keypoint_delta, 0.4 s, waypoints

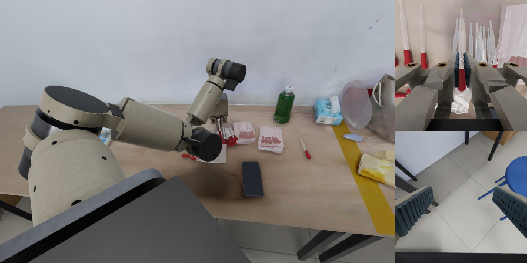R 610 720 -117, 53 74 41, 61 1 -80, 76. L 8 629 602, 0 100 3, 100 0 -2, 6. Base. Head 52 52. Camera 684, -11 72 68, 99 15 0

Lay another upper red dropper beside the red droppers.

R500500500 L457524501499498518509497524 B500500501
